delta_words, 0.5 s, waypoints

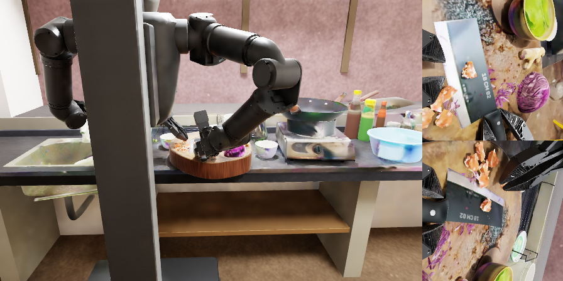R -31 427 1128, -11 46 88, 96 -20 22, 34. L -121 406 1248, 70 69 -18, -25 0 -97, 16. Camera 518, 0 32 95, 100 0 0

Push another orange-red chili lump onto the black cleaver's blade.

R right 0 close 34 L left 61 down 2 away 51 tipaway 0 open 2
